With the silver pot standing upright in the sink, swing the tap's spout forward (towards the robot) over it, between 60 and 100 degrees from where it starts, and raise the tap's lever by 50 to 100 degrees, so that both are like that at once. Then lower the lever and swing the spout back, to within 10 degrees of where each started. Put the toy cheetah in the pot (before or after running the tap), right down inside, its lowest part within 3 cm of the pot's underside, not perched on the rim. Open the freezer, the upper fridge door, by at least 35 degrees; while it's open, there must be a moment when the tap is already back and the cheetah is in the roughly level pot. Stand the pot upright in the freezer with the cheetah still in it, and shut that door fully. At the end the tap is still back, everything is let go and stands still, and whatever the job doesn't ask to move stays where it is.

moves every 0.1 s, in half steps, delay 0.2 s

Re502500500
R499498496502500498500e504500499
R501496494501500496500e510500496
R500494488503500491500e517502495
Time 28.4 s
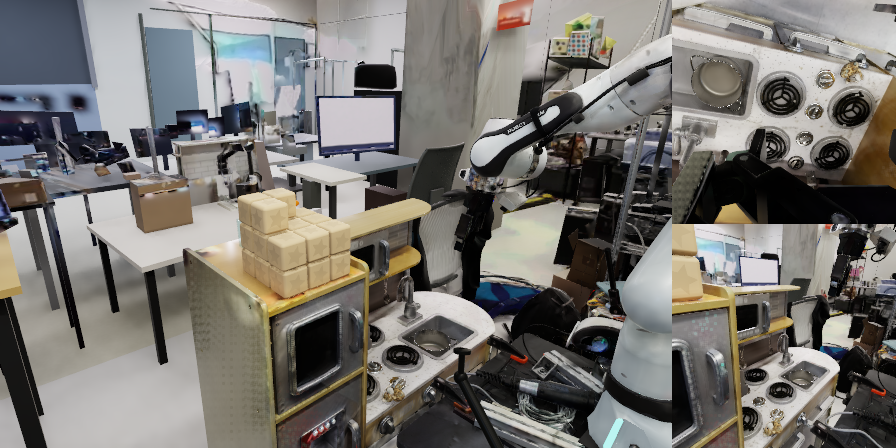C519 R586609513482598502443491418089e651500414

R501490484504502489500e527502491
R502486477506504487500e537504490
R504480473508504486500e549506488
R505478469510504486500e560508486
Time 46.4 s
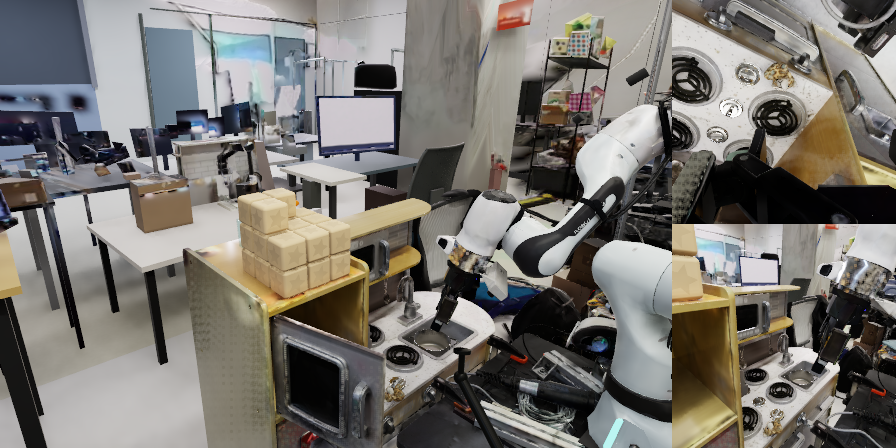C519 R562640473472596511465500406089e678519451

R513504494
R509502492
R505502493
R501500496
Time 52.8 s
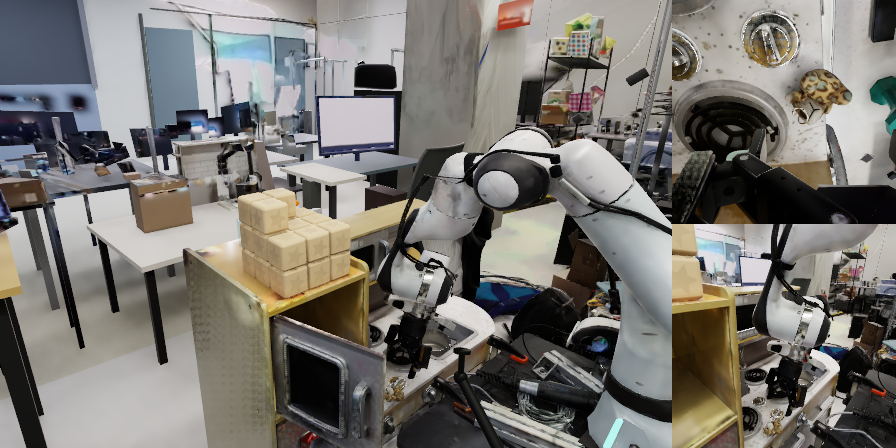C519 R544692493473594481554499416089e584536441

hold
hold
R500498498
R500496498
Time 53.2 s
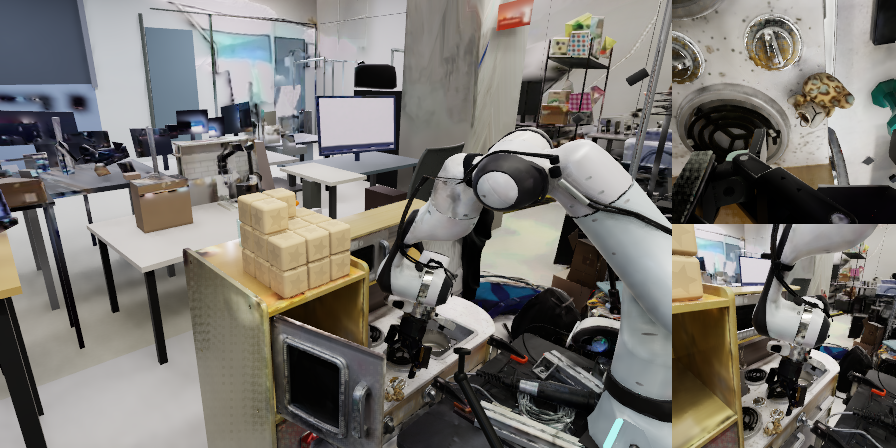C519 R544692493473595482554499416089e584537441

R500496498
R500496498
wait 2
R496526489502496502490
R491554481502490500490
R493578483502490500492
R499594492502494498500
R501592504
R502584510
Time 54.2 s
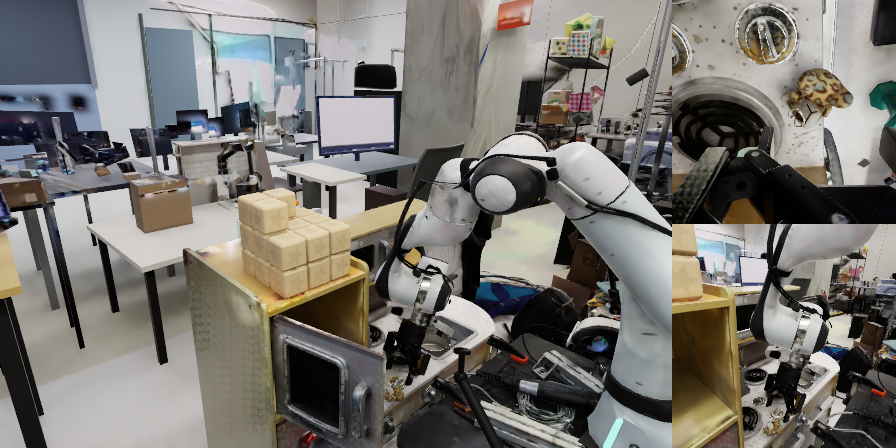C519 R543697490473595482557500418078e582540442

R498564513
R496546513
R496530513
R496518511
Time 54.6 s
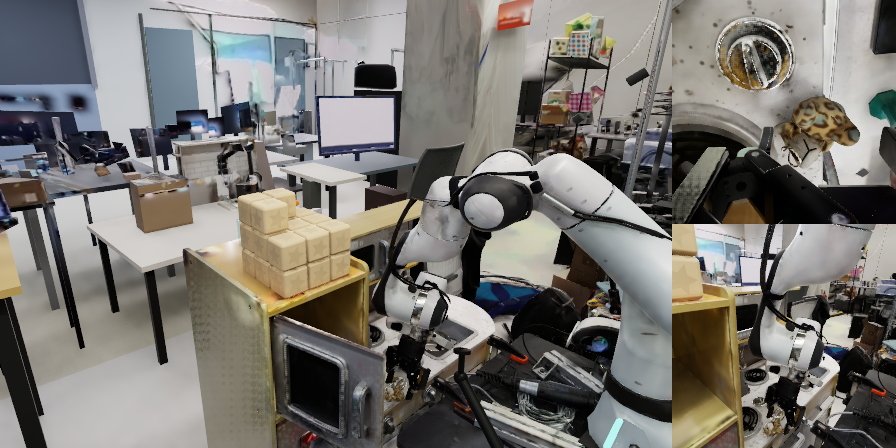C519 R544708489474595482558500418078e579548444

R497512509
R499510506
R499510504
R501510504
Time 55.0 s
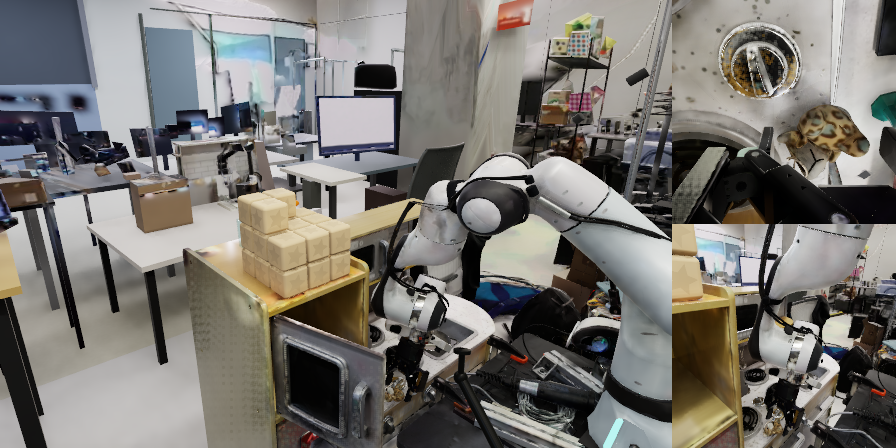C519 R543709490474595482558500418078e578549445

R501510504
R501508504
R500506502
hold
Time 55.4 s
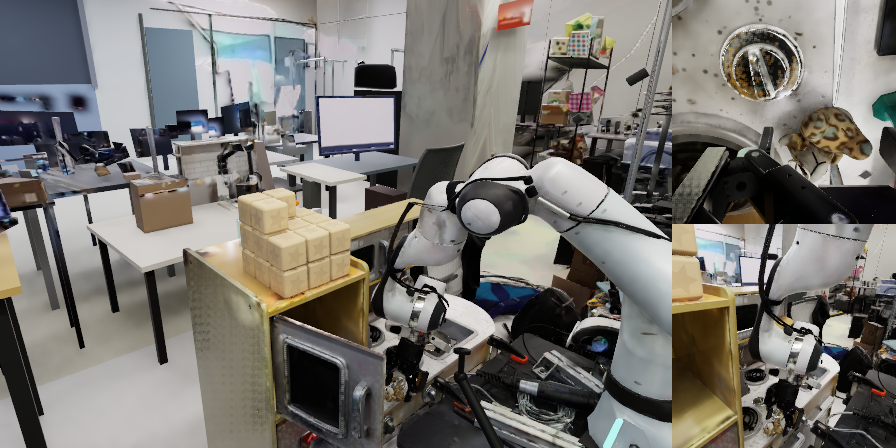C519 R543710490474595482557500418078e578550445

hold
hold
hold
hold
